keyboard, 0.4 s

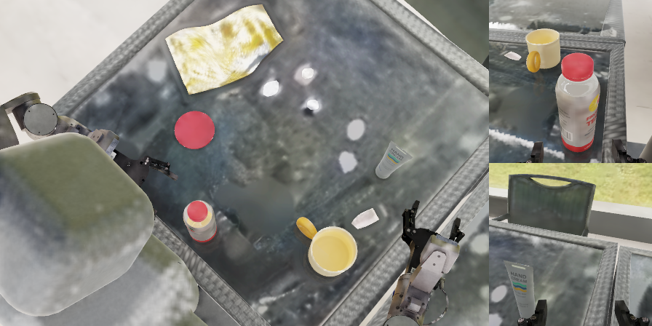R 347 1124 247, 39 29 87, 91 0 -41, 70. L -162 1192 310, 82 35 -46, -49 0 -87, 70. Camera 1322, 0 96 30, 100 0 0

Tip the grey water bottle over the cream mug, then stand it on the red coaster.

L> d20 f5 s15
